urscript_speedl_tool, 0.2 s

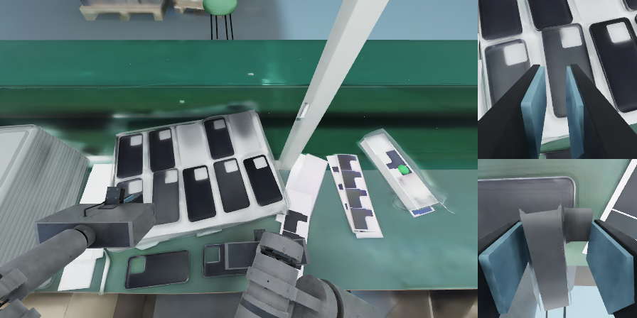R 53 540 20, 0 100 0, 100 0 5, 41. L -239 442 130, 0 81 59, 100 0 1, 13. Camera 625, 0 87 48, 100 -1 0

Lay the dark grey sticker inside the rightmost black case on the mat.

speedl(in_tool([0.034, -0.186, 0.060, -0.01, 0.04, -0.04]), a=5) # right
rq_move(134) # right
speedl(in_tool([0.000, 0.000, 0.000, 0.00, 0.00, 0.00]), a=5) # left
rq_move(218) # left
